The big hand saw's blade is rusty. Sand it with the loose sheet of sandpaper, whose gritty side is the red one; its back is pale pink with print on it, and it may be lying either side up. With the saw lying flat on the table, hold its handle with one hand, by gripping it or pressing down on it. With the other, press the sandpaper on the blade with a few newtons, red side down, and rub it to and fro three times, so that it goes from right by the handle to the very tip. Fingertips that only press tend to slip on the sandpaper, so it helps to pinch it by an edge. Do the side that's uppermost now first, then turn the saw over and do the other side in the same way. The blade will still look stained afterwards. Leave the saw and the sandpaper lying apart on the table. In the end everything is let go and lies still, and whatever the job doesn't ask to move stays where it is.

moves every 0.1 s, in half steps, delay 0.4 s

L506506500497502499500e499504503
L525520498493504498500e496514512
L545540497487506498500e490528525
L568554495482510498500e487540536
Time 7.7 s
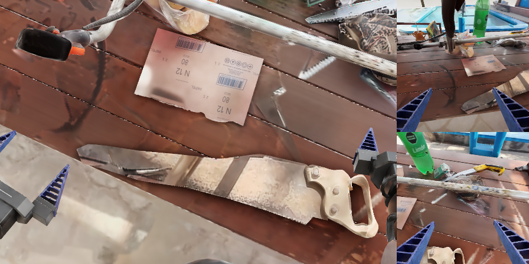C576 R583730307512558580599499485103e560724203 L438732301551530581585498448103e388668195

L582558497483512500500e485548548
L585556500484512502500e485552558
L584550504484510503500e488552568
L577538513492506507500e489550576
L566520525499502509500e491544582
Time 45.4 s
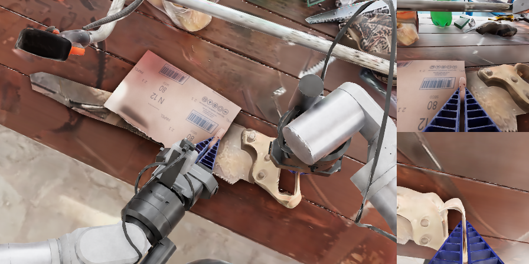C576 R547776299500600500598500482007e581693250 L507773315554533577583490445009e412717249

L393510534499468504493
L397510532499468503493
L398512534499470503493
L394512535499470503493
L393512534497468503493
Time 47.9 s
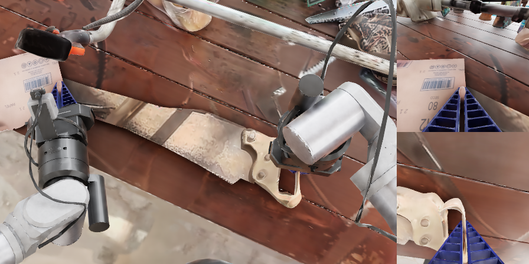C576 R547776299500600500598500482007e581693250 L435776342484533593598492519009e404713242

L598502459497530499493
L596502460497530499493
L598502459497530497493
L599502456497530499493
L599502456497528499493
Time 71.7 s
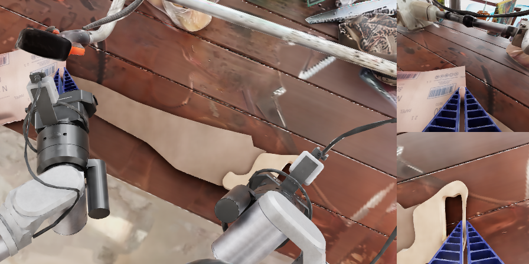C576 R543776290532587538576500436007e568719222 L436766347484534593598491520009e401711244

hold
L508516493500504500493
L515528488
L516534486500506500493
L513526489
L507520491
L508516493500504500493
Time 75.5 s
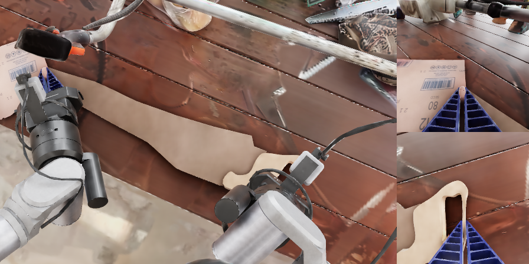C576 R543776290532587538576500435007e568719222 L424776351473533590594491532009e407714245

L578502464497524497493
L588502460497526499493
L592502459499528498493
L589502458499528498493
L587504459497528499493
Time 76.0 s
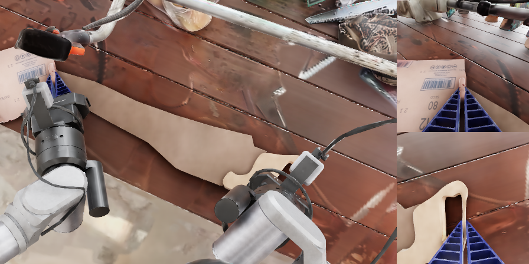C576 R543776290532587538576500435007e568719222 L431776347480533592597492524009e406714244

L589504458497528499493
L589504458497528499493
L588504456497528499493
L591504457497528499493
L591504457497528499493
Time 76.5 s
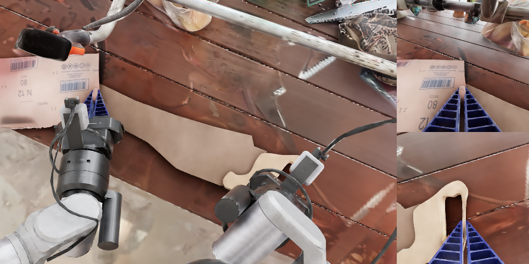C576 R543776290532587538576500435007e568719222 L453775338502533594600492501009e405714241

L590504455497528497493
L589502452497528499493
L589504452497528499493
L589504452497528499493
L585504453497528499493
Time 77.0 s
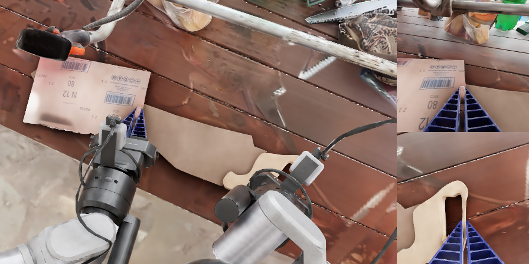C576 R543776290532587538576500435007e568719222 L474775329524533591597492477009e406715241

L587504452497528499493
L588504454497528499493
L586506455497526499493
L573506461498524501493
L566506464498522501493
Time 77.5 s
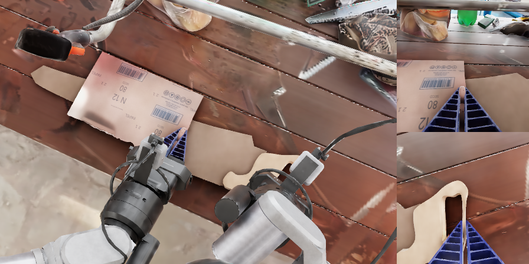C576 R543776290532587538576500435007e568719222 L496774318545534583589492455009e409716243

L546506473498516501493
L529506479498510501493
L511506490
L506506492
L502506493
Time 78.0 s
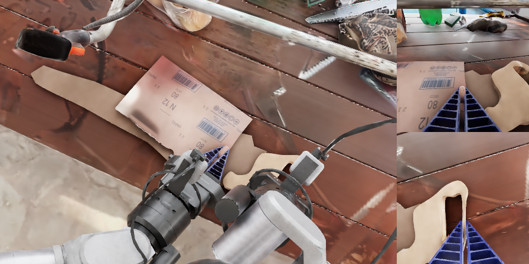C576 R543776290532587538576500435007e568719222 L515774310561533572578492438009e414718247

L500506494
L500506494
L500506494
L501506496
L501506496
L499506496
L499506496
L499506496
L499506496
L499506496
L499506496
L499506496
L499506496
L490506501498498501493
L480504505498494501493
L457506515498488501493
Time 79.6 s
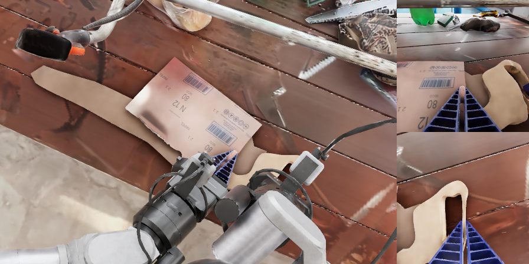C576 R543776290532587538576500435007e568719222 L518774308563534570576492435009e415719247

L433506528500480500493
L415506541501474502493
L409506543499472503493
L405506544499472503493
L406506542501472502493
L406506542501470502493
L406506542499470503493
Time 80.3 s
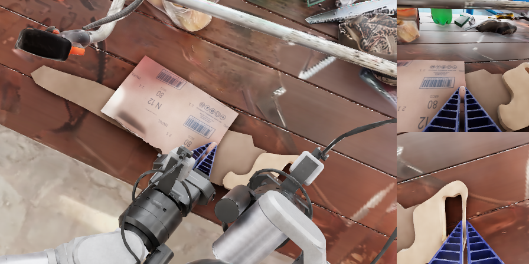C576 R543776290532587538576500435007e568719222 L506774313554533577584491446009e412717244

L406506542498472501493
L406506542500472500493
L405506542501472502493
L404506540499472503493
L403506538499470503493
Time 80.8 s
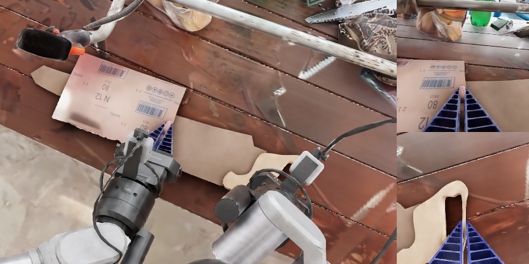C576 R543776290532587538576500435007e568719222 L485774324534534588594491467009e408716241

L404504536501470502493
L406504535500472500493
L406506535498472501493
L403506537499470503493
L404506536501470502493
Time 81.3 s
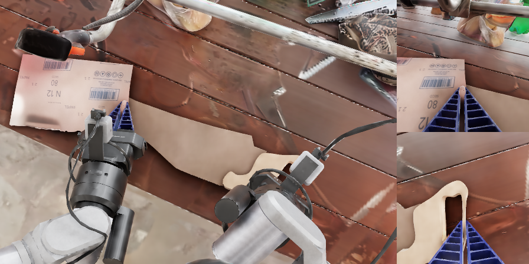C576 R543776290532587538576500435007e568719222 L461775335510534594599491493009e405714241

L406508535500472500493
L408510535498472501493
L415510530498474501493
L500500500500500500493
L500500500500500500493
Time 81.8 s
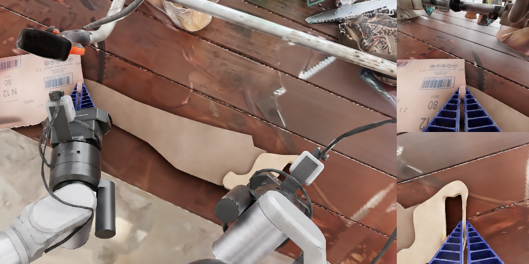C576 R543776290532587538576500435007e568719222 L441775343490533594599491514009e405714242

L516502497
L497502503
hold
hold
hold
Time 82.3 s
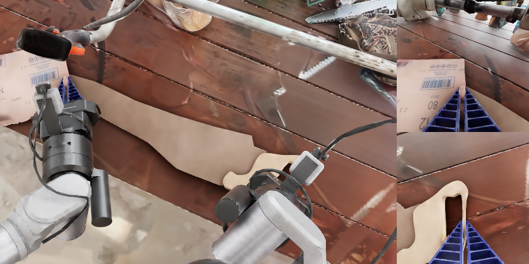C576 R543776290532587538576500435007e568719222 L435776346484534593597491520009e406714243

Le500500500
L500504500499502503493e500500500
Le498500501
Le498498501
hold
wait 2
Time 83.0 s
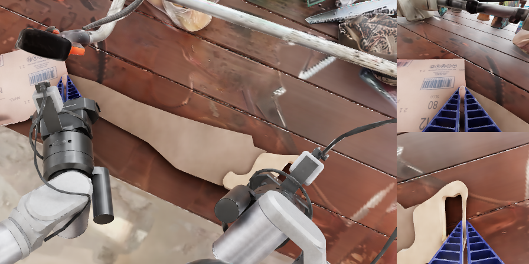C576 R543776290532587538576500435007e568719222 L435776346483534593597491521009e406714243

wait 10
L489504504499496498493
L479506507499494498493
L453508517500486500493
L433510521498480501493
L442510516498482501493
L500500500500500500493
L500500500500500500493
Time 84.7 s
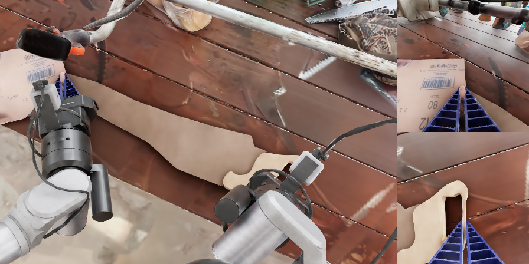C576 R543776290532587538576500435007e568719222 L433776348481533592597491523009e406714244

L506500498
hold
hold
L500502500e500500500
L500504500e503500501
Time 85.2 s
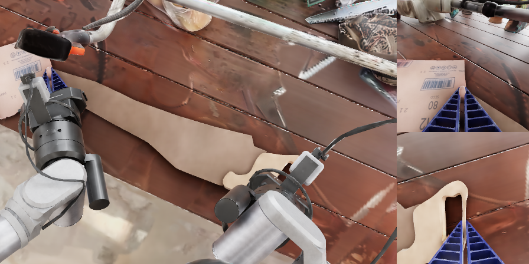C576 R543776290532587538576500435007e568719222 L427776350475533591595491529009e407714246

L500506500e503500501
L499506498e502500499
L501504497
L501504497
L501504497
L501504497
L501504497
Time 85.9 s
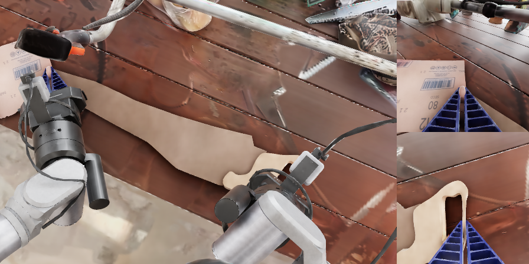C576 R543776290532587538576500435007e568719222 L427776351475533591595491529009e407715246

L501504497
L501504497
L501504497
L501504497
L501504497
L501504497
L501504497
L501504497
L494506500497496499493
L486508503497494499493
L480508503497494499493
L477508502498494501493
L492506496498498501493
L507506489498502501493
L534502477497510499493
L559500469499518498493
L578500462499524498493
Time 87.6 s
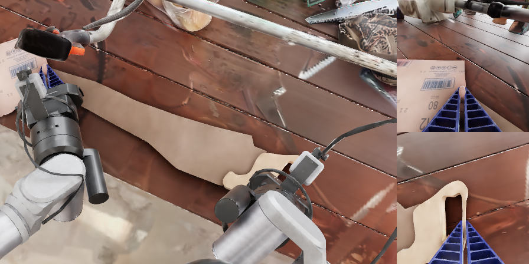C576 R543776290532587538576500435007e568719222 L424776352472533590594491532009e408715246

L587500457497526499493
L590500455497528499493
L591500457499528498493
L589502458499528498493
L590502460497528497493
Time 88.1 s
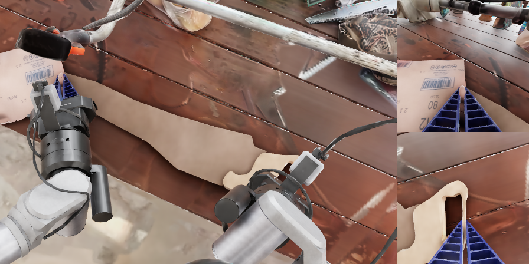C576 R543776290532587538576500435007e568719222 L435776346484533593598492520009e406714243

L589502458497528499493
L589500458499528498493
L589500458499528498493
L589502458497528499493
L590502455497526499493
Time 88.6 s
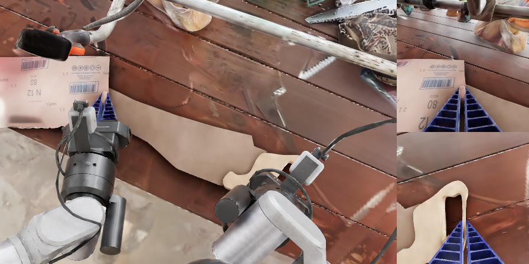C576 R543776290532587538576500435007e568719222 L457775337507534594600492496009e405714241

L590500455499526498493
L590502453497528499493
L586502455497528499493
L588500454497528499493
L588502454497528499493
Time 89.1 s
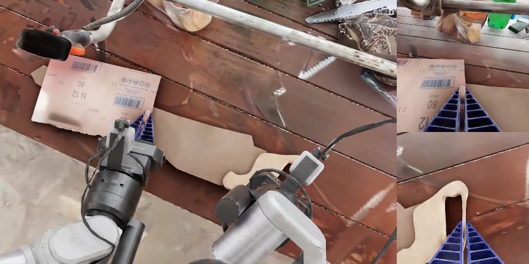C576 R543776290532587538576500435007e568719222 L479775327528533590596492473009e407715241

L586502455499528498493
L584502455500526500493
L573504461498524501493
L566504466498522501493
L543504478500514500493
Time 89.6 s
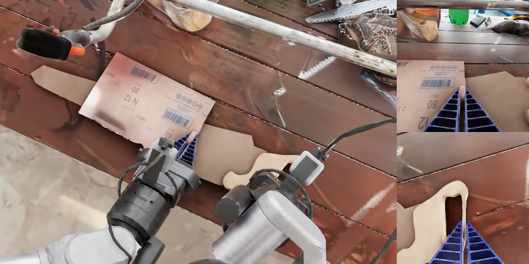C576 R543776290532587538576500435007e568719222 L503774315552534579585491448009e411717244

L528504484500510500493
L501506496498502501493
L486506503498496501493
L459506517498488501493
L435506527501480502493
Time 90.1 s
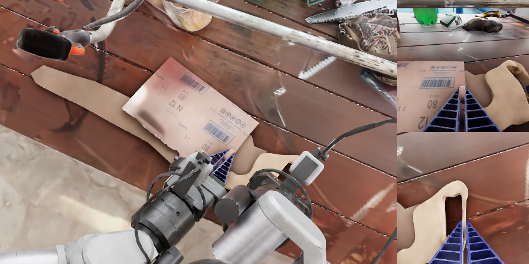C576 R543776290532587538576500435007e568719222 L517774308563533570576491436009e415719247

L414506539501474502493
L409506543499472503493
L403506545499472503493
L405506542501472502493
L405506544501470502493
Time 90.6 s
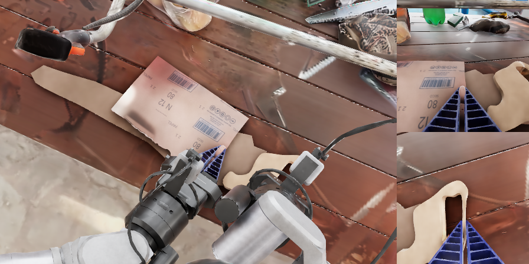C576 R543776290532587538576500435007e568719222 L511774311557533575581490442009e413718245

L407506543501472502493
L405506544499472503493
L405506544499472503493
L405504542501472502493
L404504540501470502493
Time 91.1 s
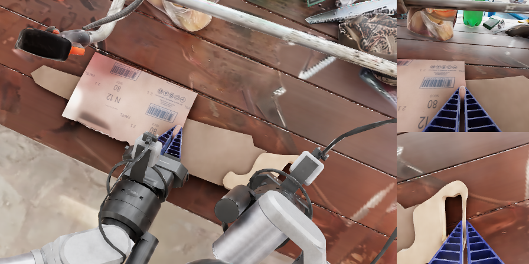C576 R543776290532587538576500435007e568719222 L489774322538533586592490463009e408716242

L405506538499470503493
L405504538499472503493
L403506537501472502493
L403504538501472502493
L406506535498472501493
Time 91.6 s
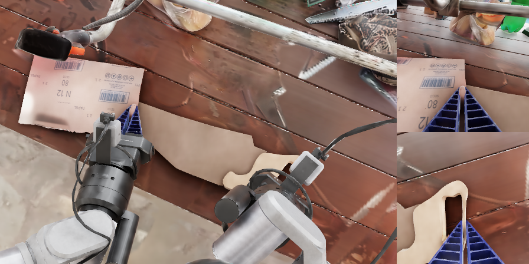C576 R543776290532587538576500435007e568719222 L468775332516534593599491486009e406715241

L404506536500470500493
L403508537501470502493
L406510535499472503493
L415510530498474501493
L422510525498476501493
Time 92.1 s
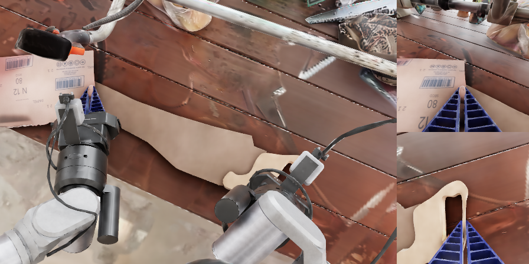C576 R543776290532587538576500435007e568719222 L446775342495534594599490509009e405714242

L446510515498484501493
L500500500500500500493
L500500500500500500493
L508502497
hold
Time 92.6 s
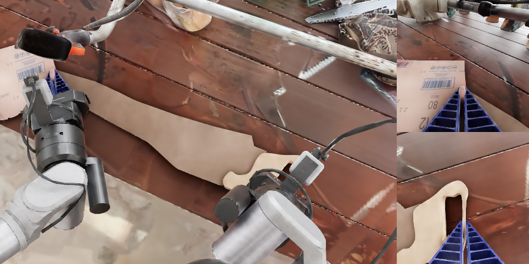C576 R543776290532587538576500435007e568719222 L428776350476533591595491528009e407714245

hold
hold
Le500500500
Le500500500
L500502500e500500500
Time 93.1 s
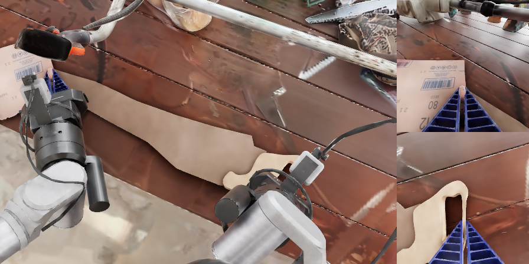C576 R543776290532587538576500435007e568719222 L427776350476533591596491528009e407714245

Le500500500
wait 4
L496504499
L494504500497498499493
L490504501498496501493
L488504502
L485506501500496500493
L484506502499494498493
L484506502
L485506501
L485508501498496501493
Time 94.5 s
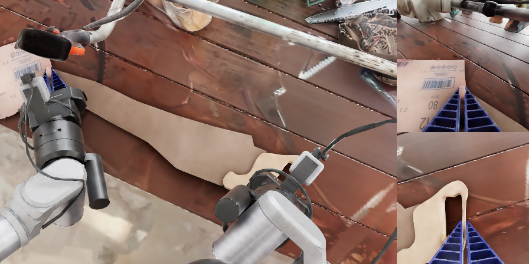C576 R543776290532587538576500435007e568719222 L426776351475533591595491530009e407714246

L485506501
L490506497
L492506496
L492506496
L492506496
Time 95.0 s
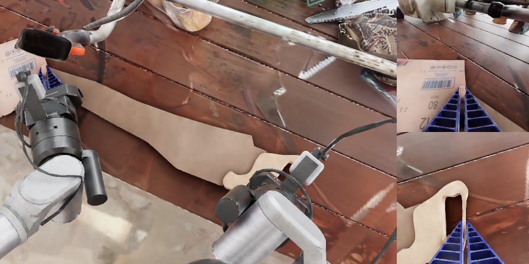C576 R543776290532587538576500435007e568719222 L424776352473533590594491532009e407714246

L492506496
L492506496
L494506496
L494506496
L494506496
L494506496
L494506496
L494506496
L494506496
L506504492498500501493
L517502488498504501493
L544500476499514498493
L567498468499522498493
L586500461499526498493
L597500457499528498493
L598500455497530499493
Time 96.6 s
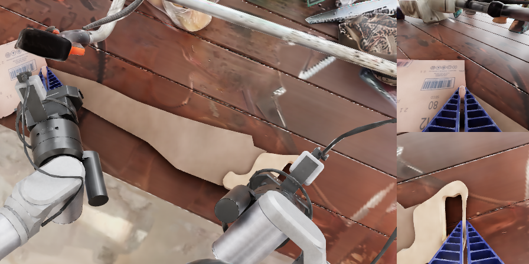C576 R543776290532587538576500435007e568719222 L426776350474533591595492530009e407714246

L600500454497530497493
L598500455499530496493
L597502455499530498493
L595502456497530499493
L598502455497530499493
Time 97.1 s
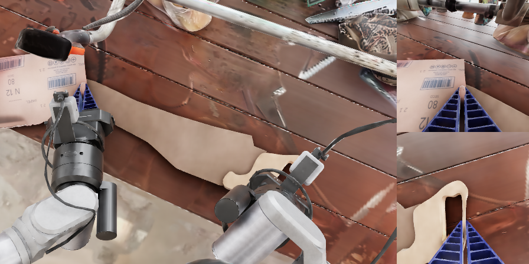C576 R543776290532587538576500435007e568719222 L447775341496533594599492507009e406714242

L598500453499530498493
L597500451499530498493
L597502451497530499493
L597502451497530499493
L595502450497530499493
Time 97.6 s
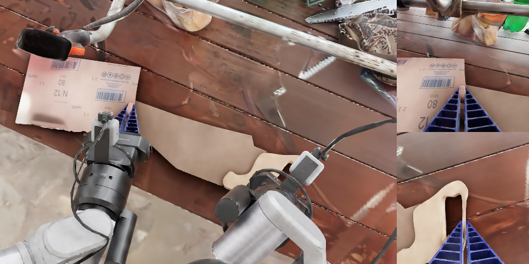C576 R543776290532587538576500435007e568719222 L470775331520533592598492481009e406715241

L595502450497530499493
L595502450497530499493
L593502452500530500493
L581502459500526500493
L571504462498524501493
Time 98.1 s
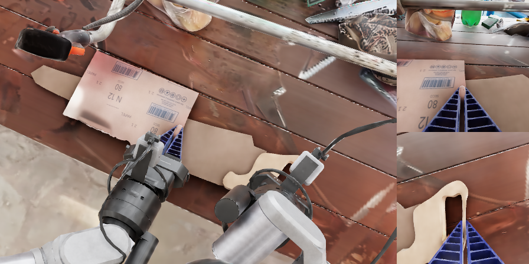C576 R543776290532587538576500435007e568719222 L494774319543534584590492457009e409716243

L548504474498516501493
L530504483500510500493
L503506497500502500493
L484506503498496501493
L454506519498486501493
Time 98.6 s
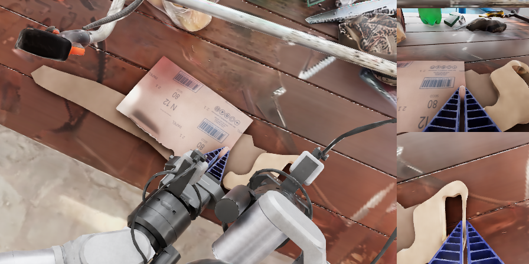C576 R543776290532587538576500435007e568719222 L515774309561534571578491437009e414718246

L428506532501478502493
L409506543501472504493
L400506546499470503493
L396506547498468501493
L398506547501468502493
